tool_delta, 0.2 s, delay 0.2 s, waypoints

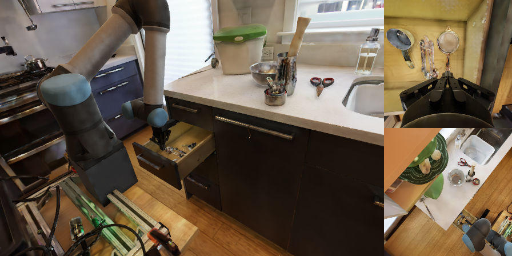R -237 605 866, -6 100 -7, -66 -9 -74, 1. Camera 369, -7 51 86, 99 13 0

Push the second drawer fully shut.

R473552447501500500499
